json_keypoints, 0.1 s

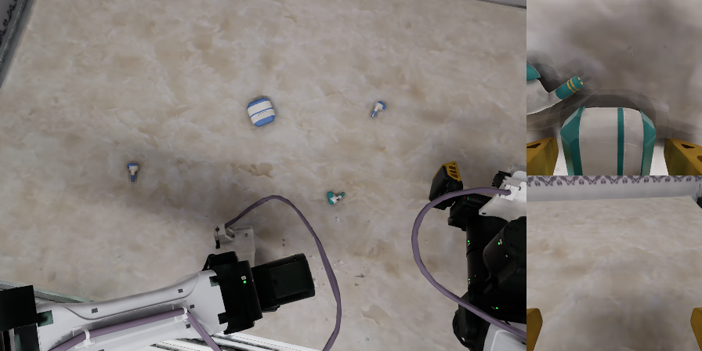R 385 -301 100, 93 -4 -38, -5 -100 0, 93. L 140 33 12, 3 1 -100, 31 -95 0, 62. Camera 151 -7 779, 24 6 -97, 21 -98 -1
{"right": {"points": [273.8, -295.3, 144.6, 387.7, -244.2, 99.7, 382.2, -357.1, 99.4]}, "left": {"points": [136.7, 31.6, 132.3, 152.4, -5.9, 12.2, 127.1, 71.8, 12.5]}}

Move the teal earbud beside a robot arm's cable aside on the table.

{"right": {"points": [273.9, -295.3, 144.7, 387.8, -244.2, 99.9, 382.2, -357.1, 99.5]}, "left": {"points": [136.1, 31.5, 131.5, 148.1, 0.2, 11.0, 126.3, 67.6, 12.1]}}
